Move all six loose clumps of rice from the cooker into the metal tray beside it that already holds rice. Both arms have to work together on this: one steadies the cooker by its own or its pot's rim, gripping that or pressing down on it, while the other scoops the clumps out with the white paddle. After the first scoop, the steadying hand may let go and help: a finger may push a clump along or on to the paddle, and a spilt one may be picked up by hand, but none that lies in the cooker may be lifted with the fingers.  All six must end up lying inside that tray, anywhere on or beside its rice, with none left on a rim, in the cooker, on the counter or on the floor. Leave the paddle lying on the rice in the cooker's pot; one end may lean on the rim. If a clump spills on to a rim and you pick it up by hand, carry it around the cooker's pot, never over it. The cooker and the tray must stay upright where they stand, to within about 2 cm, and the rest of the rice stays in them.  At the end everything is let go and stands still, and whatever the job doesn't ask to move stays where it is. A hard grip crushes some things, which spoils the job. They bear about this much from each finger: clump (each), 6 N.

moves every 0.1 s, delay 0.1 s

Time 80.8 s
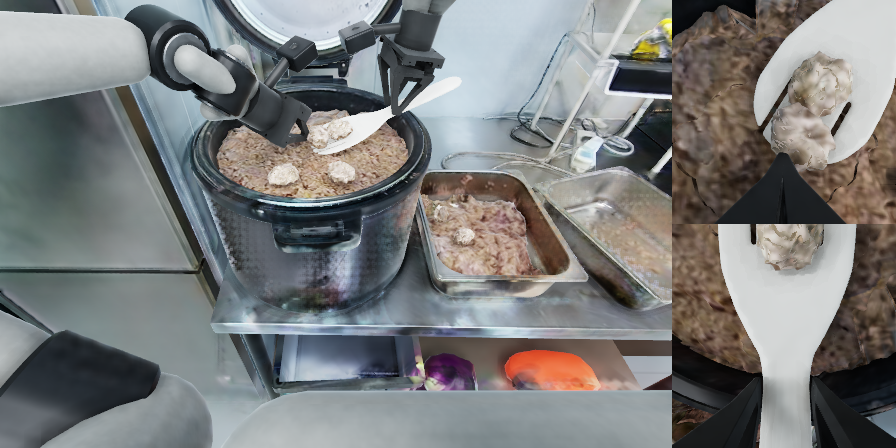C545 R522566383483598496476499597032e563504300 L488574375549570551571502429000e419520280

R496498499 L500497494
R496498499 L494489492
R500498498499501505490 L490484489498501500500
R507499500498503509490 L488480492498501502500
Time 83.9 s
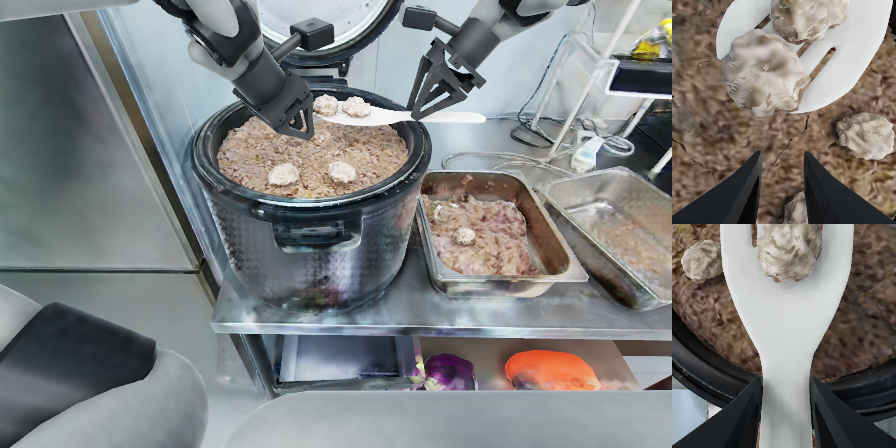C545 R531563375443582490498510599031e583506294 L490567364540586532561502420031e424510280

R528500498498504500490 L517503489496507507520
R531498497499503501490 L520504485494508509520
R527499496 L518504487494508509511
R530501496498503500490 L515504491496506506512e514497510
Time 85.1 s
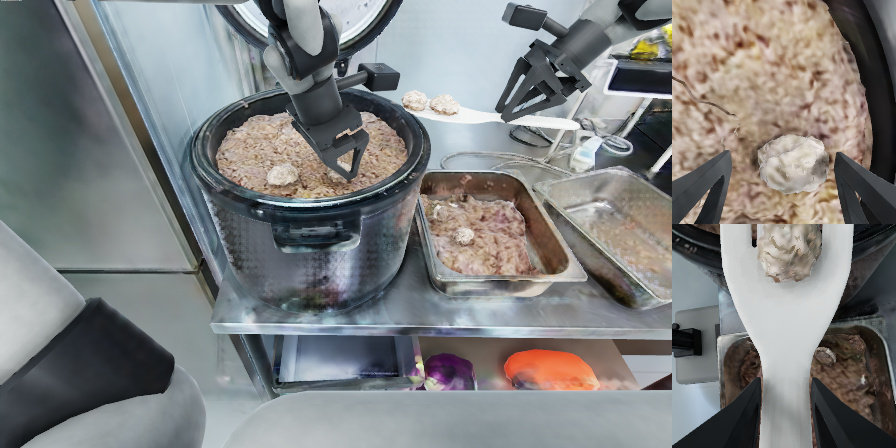C545 R565563373441581497512512599031e595506284 L502575356527595516546502411065e436506290

R529503495499502500490 L495504507
R534501496499502500490 L494502510
R529500497499503500490 L495501509
R532502496499504499490 L498498506
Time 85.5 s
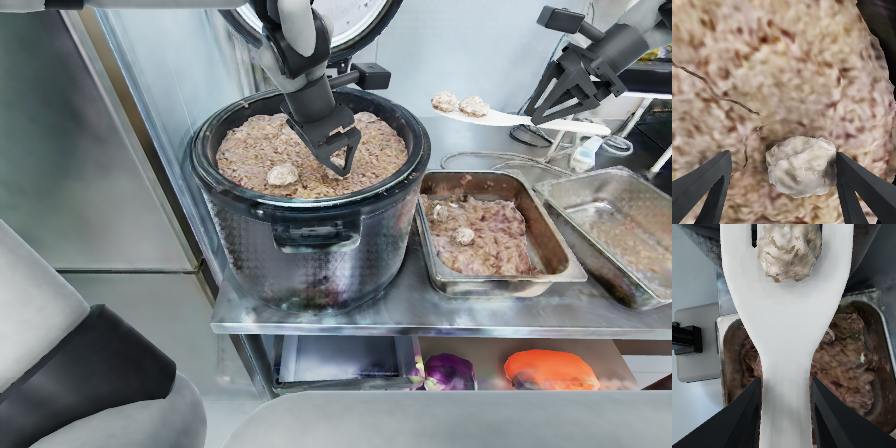C545 R577564372441581499516512598031e598508283 L499576359527595516547501412065e436508291

R533504495499504500490 L499494507
R525504496 L499493507
R527511493499505499490 L502482502e501496498
R527516492499506499490 L504473498e502491495
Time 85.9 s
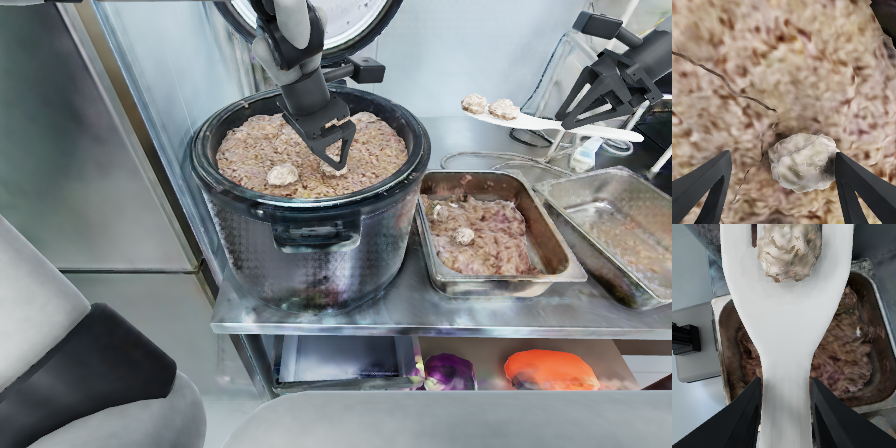C545 R588565371441581503521513597031e601509281 L498574361527595515547500412065e437507291

R521514494499506499490 L504477497
R518521492499507499490 L501488499
R517526492499509499490 L501496499
R516526490499508499490
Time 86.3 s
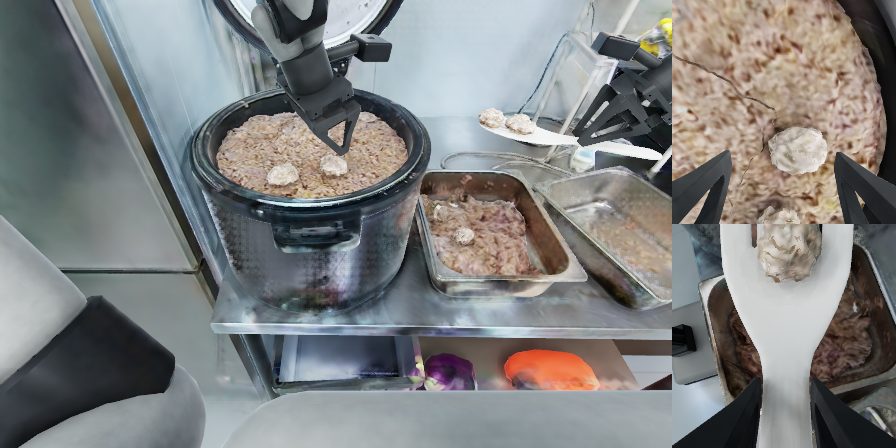C545 R596572369443582508530512595031e603510278 L499568361527595516546502411065e437505290

R515529489498509499490
R512531489498510499490
R512533489498511499490
R508521492498507499490
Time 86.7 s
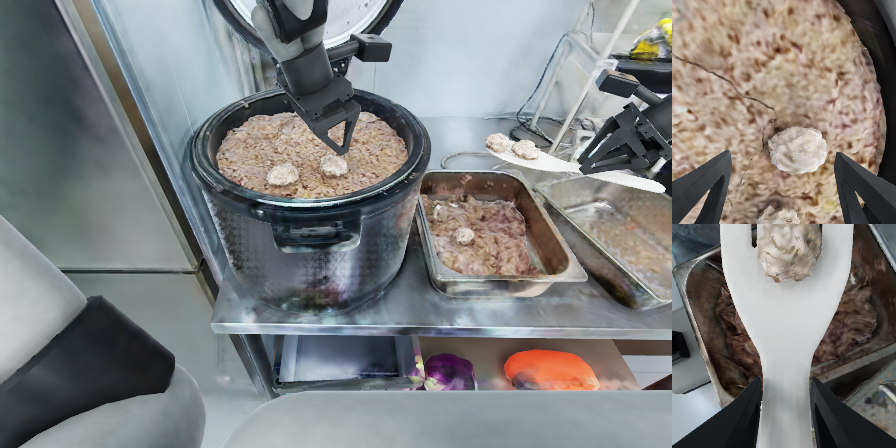C545 R602584365446583515542512590031e606512275 L499568360527595515546501411065e437505290

R507522492498507496490
R507528492498508493490 Le498504501
R504522493497506495490 Le498505501
R502518494496505492490
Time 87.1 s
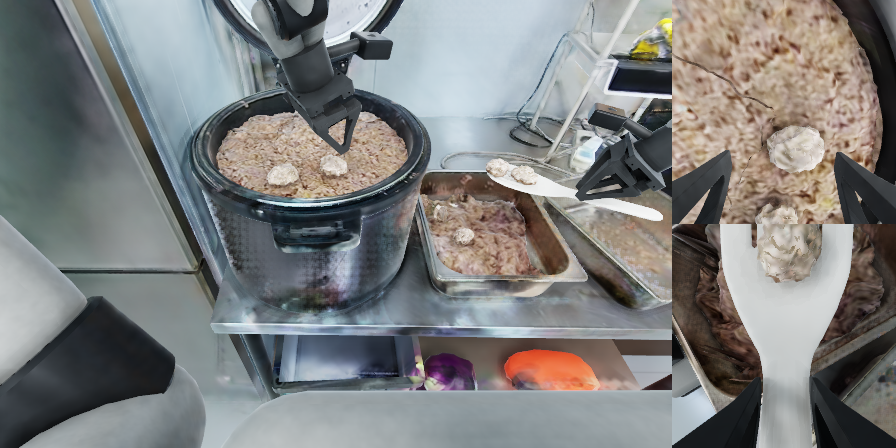C545 R605595362453586517552511585031e607513274 L499567360527595515546501411065e437505290

R499519496495504487490 L498503500
R494517498494502484490 L498502500
R490513502494500483490e493500512
R489506506494498482490e490499515
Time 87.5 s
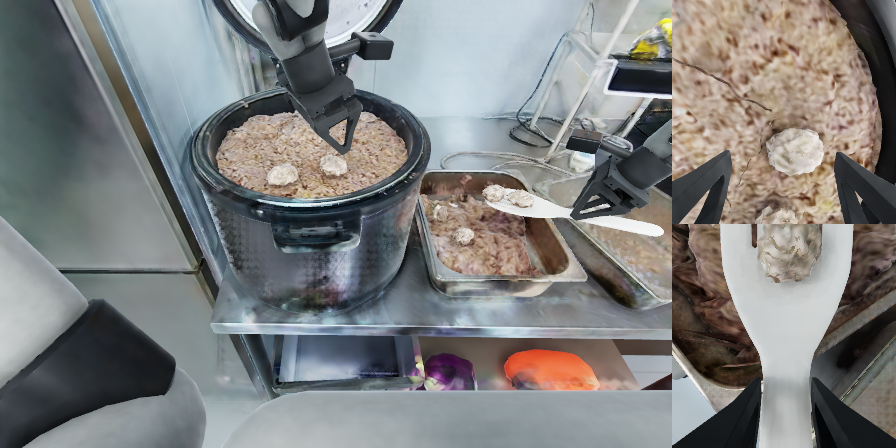C545 R605603359470595513559508580031e605513276 L499567360527595515546501411065e437506290

R490503507494498483490
R489499508494497482490
R490498508493497482490
R488493510492498483490
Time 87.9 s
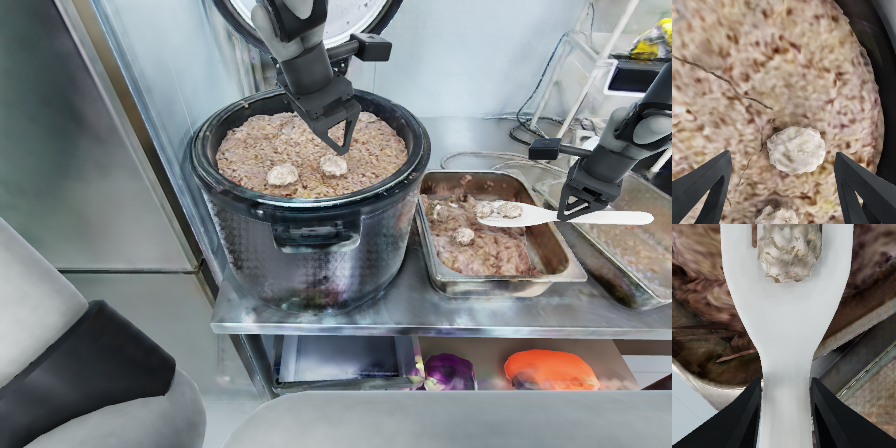C545 R601605361494600503558501582031e599513283 L499568360527595515546501411065e437506290

R488489510490499484490
R489484508489499484490
R489482507489499484490
R496484502492500488490
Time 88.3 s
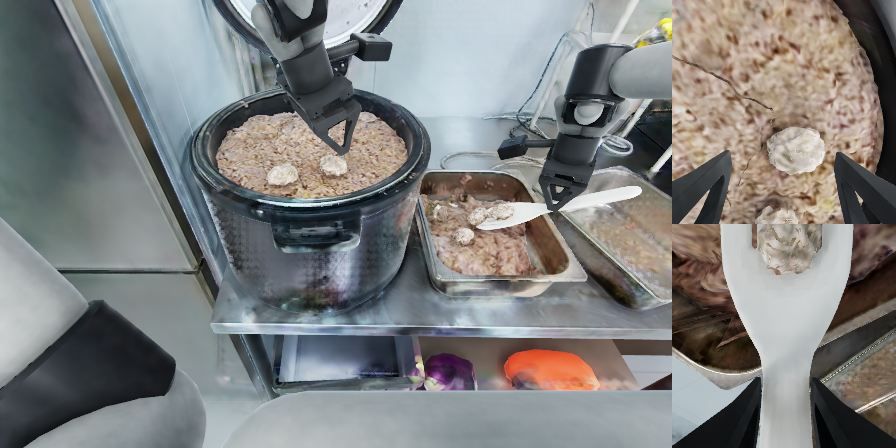C545 R598601364517598489556499583031e589512292 L499568360527595515546501411065e437506290

R503486498494500491490
R515488491497501495490
R520488488
R519479489502500502490
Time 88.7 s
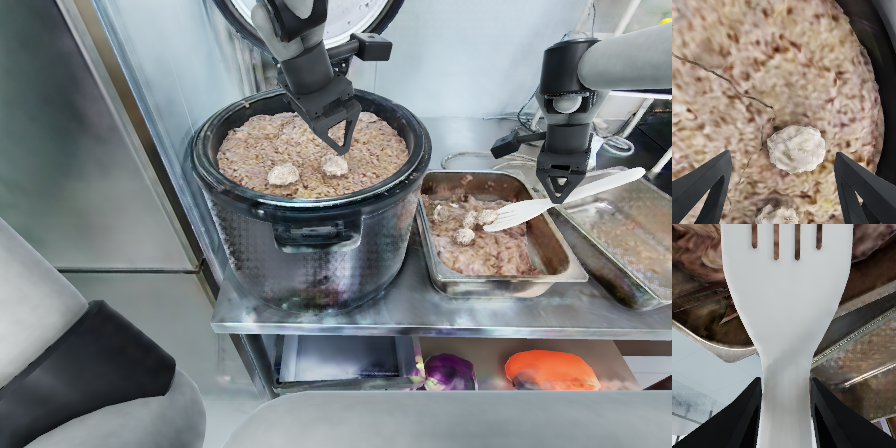C545 R599597363527595483556499583031e583510294 L499568360527595515546501411065e437506290

R516472492504499506490
R511468497508498511490 Le498505501
R510470499509499513490 Le498505501
R507482500506500508490
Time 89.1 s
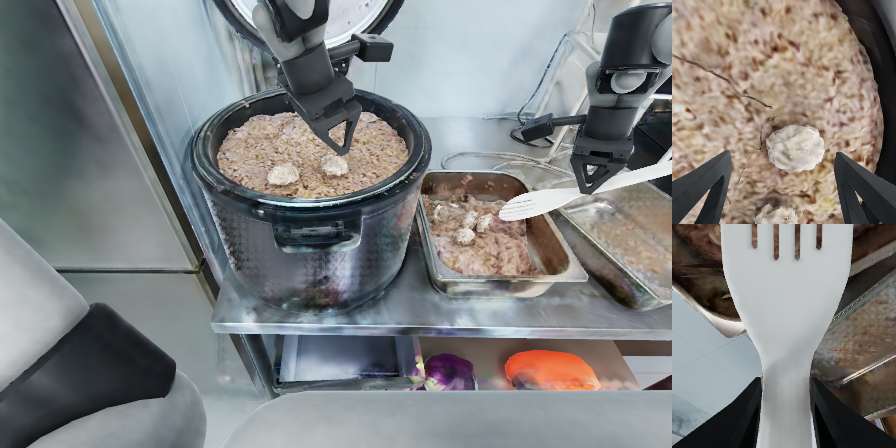C545 R605587360517598490553500584031e590504285 L499568360527595515546501411065e437507290

R504485501506499507490 L499498502
R498486502506497510490 L500498501
R501485501506498510490
R505488500504500505490
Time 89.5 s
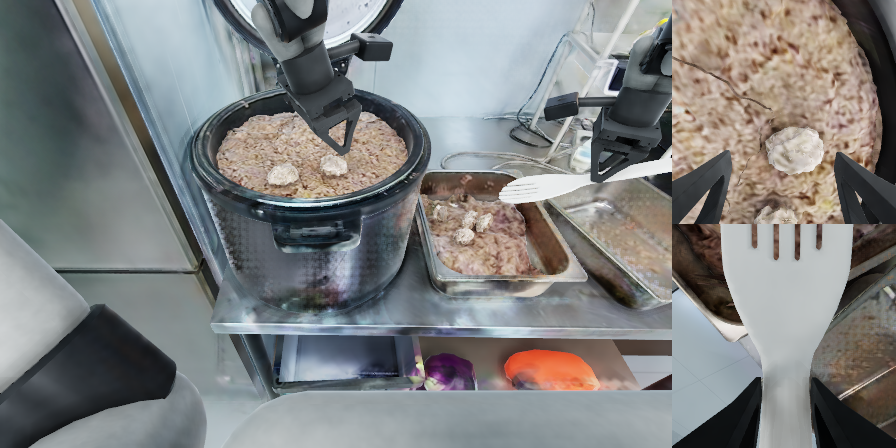C545 R605582361504600498551500586031e595502279 L499568360527595515546501411065e437507290

R503490501503500504490
R498491502503498505490
R498490502504499506490
R501491500503500505490
